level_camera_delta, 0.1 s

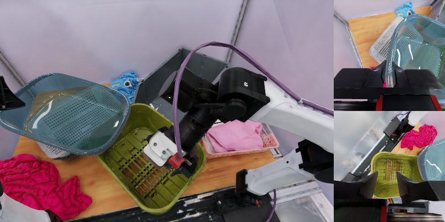R -9 420 185, -58 68 -44, -75 -25 61, 60. L -492 436 407, 20 63 75, 98 -17 -12, 17. Camera 717, 0 76 65, 100 0 0

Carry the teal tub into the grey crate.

R480479507497497499501 L540514502492521488483
